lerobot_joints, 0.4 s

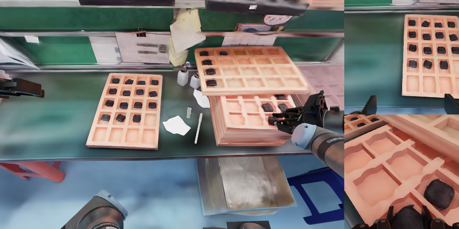R joints -114 -92 -131 -28 133 -63, 440 -446 182, 49 52 -69, 73 -69 0, 41. L joints -43 -53 -111 -85 70 42, 378 371 428, 49 0 -87, 1 -100 0, 88. Camera 83 1 774, 54 -3 -84, -3 -100 2
{"right_j1.pos": -113.8, "right_j2.pos": -91.9, "right_j3.pos": -131.1, "right_j4.pos": -28.2, "right_j5.pos": 132.6, "right_j6.pos": -63.4, "right_grip.pos": 47, "left_j1.pos": -43.3, "left_j2.pos": -53.3, "left_j3.pos": -110.9, "left_j4.pos": -84.6, "left_j5.pos": 69.5, "left_j6.pos": 42.0, "left_grip.pos": 100}

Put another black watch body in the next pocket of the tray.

{"right_j1.pos": -113.8, "right_j2.pos": -87.8, "right_j3.pos": -128.3, "right_j4.pos": -34.9, "right_j5.pos": 132.6, "right_j6.pos": -63.4, "right_grip.pos": 1, "left_j1.pos": -43.3, "left_j2.pos": -53.3, "left_j3.pos": -110.9, "left_j4.pos": -84.6, "left_j5.pos": 69.5, "left_j6.pos": 42.0, "left_grip.pos": 100}
